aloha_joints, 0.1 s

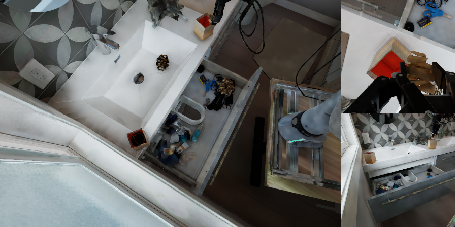R joints -25 10 -9 -109 2 122 -39, 509 -340 138, 4 -3 -100, -6 100 -3, 42. Camera 554 326 751, 7 -29 -95, -97 -23 -1
[-0.443, 0.177, -0.156, -1.896, 0.039, 2.124, -0.675, 0.48]

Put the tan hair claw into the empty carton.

[-0.465, 0.302, -0.153, -1.723, 0.069, 2.047, -0.727, 0.02]
